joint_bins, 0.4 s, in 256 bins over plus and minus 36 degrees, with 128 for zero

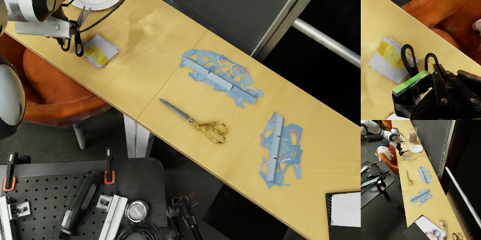R joints 11 49 -9 -84 7 133 2, 714 41 60, 0 -2 -100, 3 100 -2, 7. Camera 156 -197 852, 34 -16 -93, -5 -99 15

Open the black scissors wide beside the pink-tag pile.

132 136 130 134 133 132 135 0
